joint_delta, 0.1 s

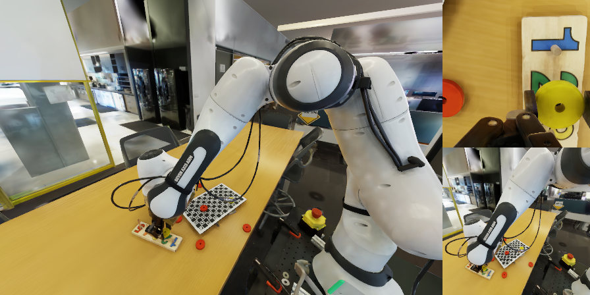R joints 22 32 7 -116 -8 148 13, 523 299 53, 0 0 -100, -37 93 0, 36. Camera 108 450 609, 60 -67 -43, -74 -68 3

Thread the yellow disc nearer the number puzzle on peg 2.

R501512499514499497501464
